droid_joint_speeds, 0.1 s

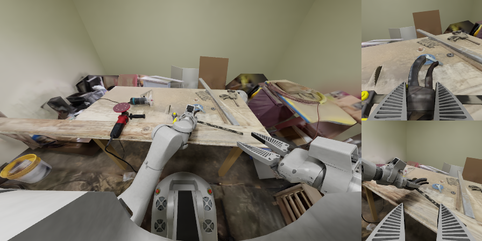R joints -156 2 50 -164 33 -5 42, 139 -235 230, 83 43 -34, 48 -87 8, 74. L joints 72 2 35 -134 -12 70 31, 417 -36 115, 86 -19 -48, -27 -96 -11, 62. Base. Camera -103 27 552, 74 0 -67, 0 -100 0

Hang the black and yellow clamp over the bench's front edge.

[0.00, -0.20, 0.42, 0.26, 0.25, 0.27, 0.50, 0.46, 0.34, 0.89, 0.74, -0.47, 0.38, -0.67, 0.09, 0.82, 0.000, 0.000, 0.00]
